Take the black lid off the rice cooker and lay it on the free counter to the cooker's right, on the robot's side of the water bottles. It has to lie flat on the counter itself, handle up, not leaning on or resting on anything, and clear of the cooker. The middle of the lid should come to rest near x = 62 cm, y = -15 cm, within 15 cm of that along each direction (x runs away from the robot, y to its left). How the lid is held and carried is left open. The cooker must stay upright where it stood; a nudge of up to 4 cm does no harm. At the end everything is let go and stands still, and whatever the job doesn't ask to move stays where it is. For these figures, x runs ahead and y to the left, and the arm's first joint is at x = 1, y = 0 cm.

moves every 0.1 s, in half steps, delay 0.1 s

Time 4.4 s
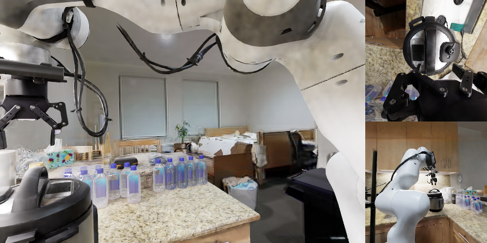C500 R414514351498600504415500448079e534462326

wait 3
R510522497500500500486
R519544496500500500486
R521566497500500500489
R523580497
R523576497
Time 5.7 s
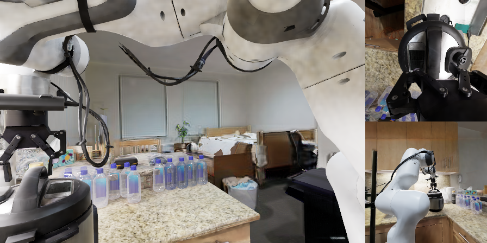C500 R415531350500600504415502448063e535461326

R516502498501500506460
R516500500499500504460
R514500500499500504460
R512502500499500504463
R509504495499498504470
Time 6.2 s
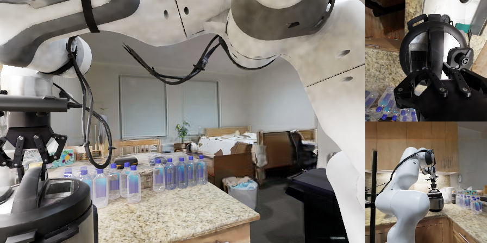C500 R416531351499600504415501448030e537460325

R507504495499498504470
R507504495500498502470
R507502493
R507502493
R507502493
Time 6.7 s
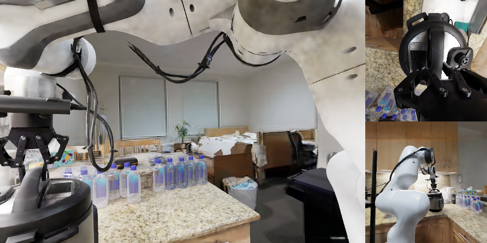C500 R417531351496600505415499448030e539459325

R507504493
R507490493
R507476493
R507454493
R507432493
R507424493
R503420496
R494432503
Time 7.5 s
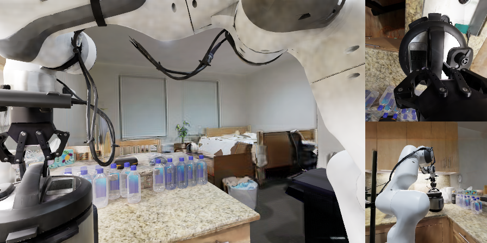C500 R419527349498600505415501447030e540458325

R489446507
R489460509
R489466509
R485466508
R481468510
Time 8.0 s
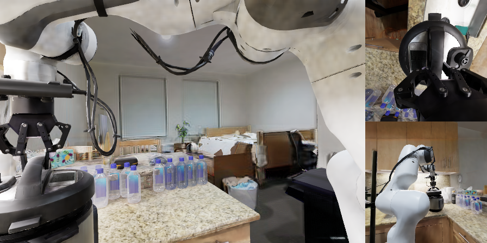C500 R420524349499600504415502447030e540458325

R477472509
R479478507
R485486504
R492494499
R496498497
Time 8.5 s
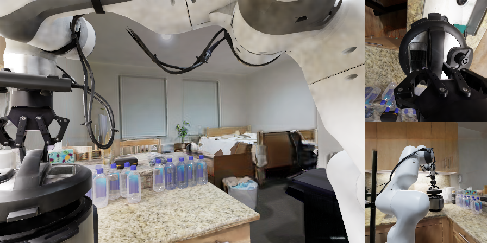C500 R417520350497600505415500447030e538459325

hold
R503500496
R502500498
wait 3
R520498519
R535498539
R555496560
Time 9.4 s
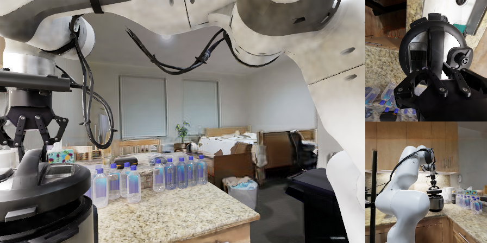C500 R417520352497600505415500447030e539459326

R569494572
R581494577498500500490
R585494574
R584494569
R584496565
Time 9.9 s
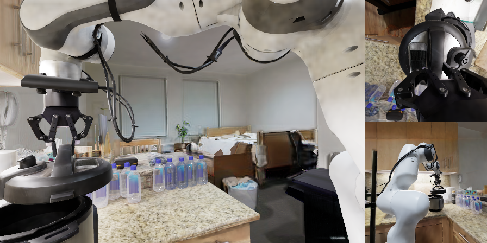C500 R428519367499600504415501447030e544456328

R580498565
R578500565500500502490
R576500566
R576502566
R574506566
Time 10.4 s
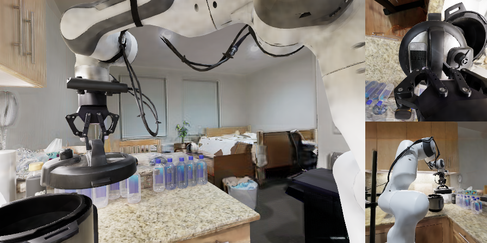C500 R440518381500600503415502448030e550453329

R574508566499498504490
R572512566
R572516566
R570520566499500504490
R570524566
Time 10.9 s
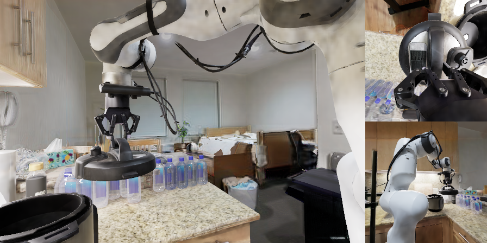C500 R453519396501600502415502447030e555452331

R568530563
R566534563
R565538561
R565540559
R563544557499498504490
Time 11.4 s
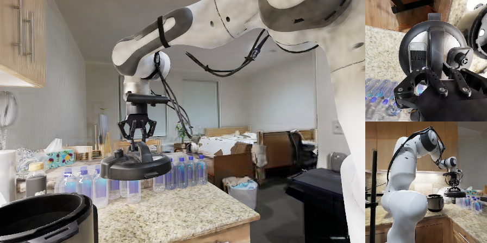C500 R464524410501600501415502448030e557452333

R563548555
R561552554
R557558556
R553564555
R551568555
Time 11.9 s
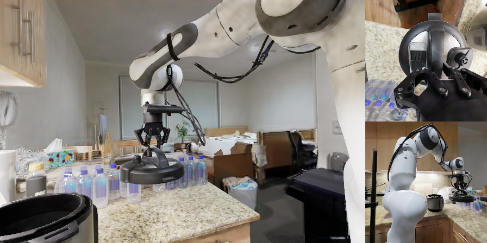C500 R475533421501600500415501447030e559452335

R549570555
R549572555
R549572555500500502490
R549570555
R549570555
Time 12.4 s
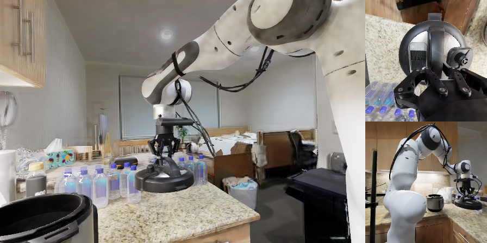C500 R485544432501600499415500447030e557453340

R549570557
R548574553
R546578550
R542584546
R539588541
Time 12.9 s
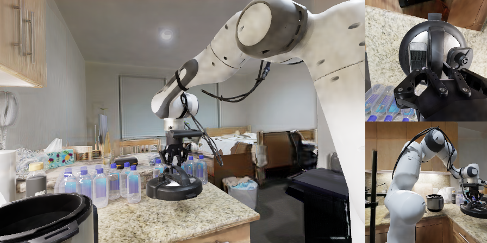C500 R493557443501600499415500447030e555456345

R532590532
R527588526
R520582517
R517576510
R514564504
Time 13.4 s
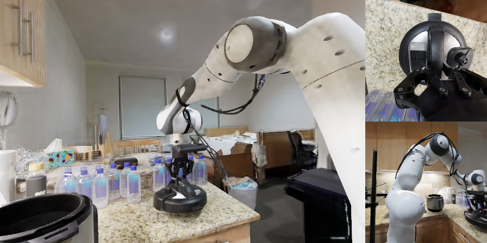C500 R497572449501600499415500447030e551461351

R510556499
R509542495
R507532493
R507522491
R507516491
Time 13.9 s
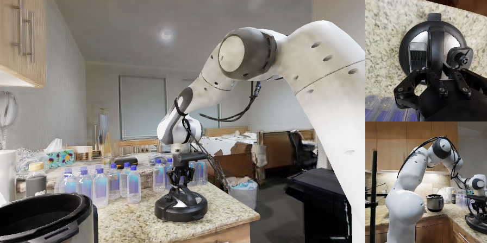C500 R498579450502600499415501447030e549463354

R508510489501500504540
R508510489502500502540
R509508489502500502540
R512512485500500502540
R512514483500500502533
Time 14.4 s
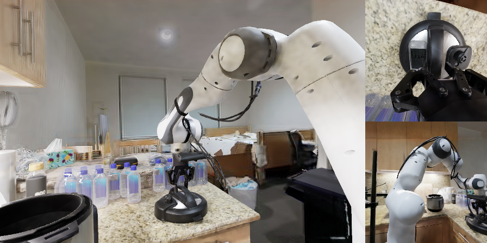C500 R497578451500600501415500447054e549463354

R513512481498500500525
R508494485498500500517
R506474489500500500510
R506444489
R508422487
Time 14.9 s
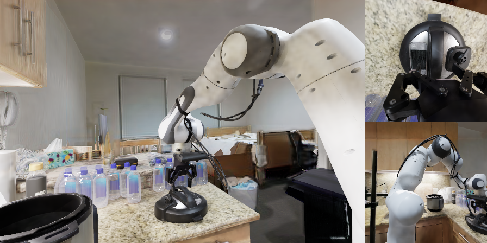C500 R498576451499600501415499448079e551461352

R510412485
R512410487497500494500
R513428492497500494500
R515448496497502492500
R516476498497502492500
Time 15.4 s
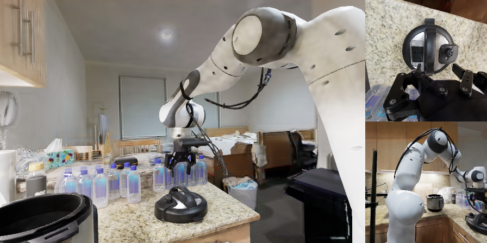C500 R497560449496600501416497446079e555457348

R516494500497502490500
R514504502497502490500
R514506502497502490500
R512506504497502490500
R512504504497502490500
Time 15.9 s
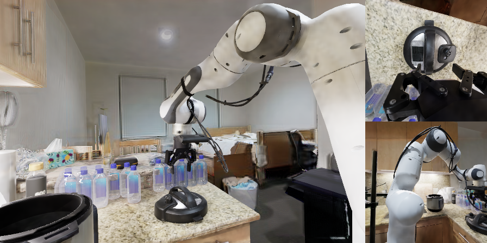C500 R498559448497600500416497446079e556457347

R507504505499504492500
R503504506501504494500
R499506506
R497506504
R498504502
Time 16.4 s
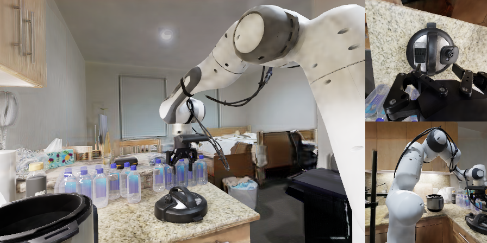C500 R499559449500600500415500447079e556457348

hold
hold
hold
hold
hold
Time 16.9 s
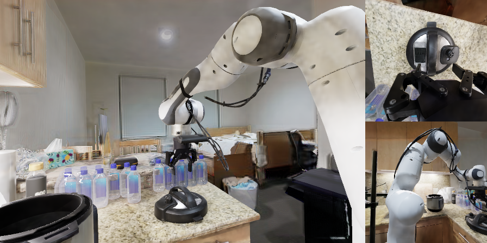C500 R499560449501600500415501447079e555457348

hold
hold
hold
hold
hold
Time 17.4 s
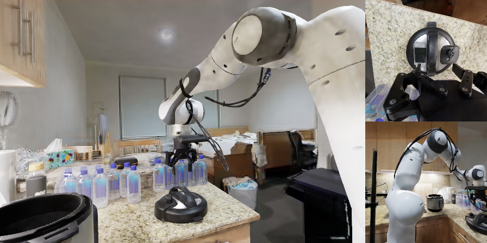C500 R499560449501600500415501447079e555457348

hold
hold
hold
hold
hold
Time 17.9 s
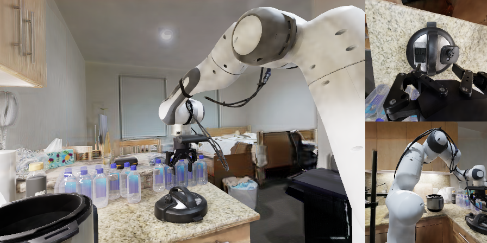C500 R499560449501600500415501447079e555457348

done
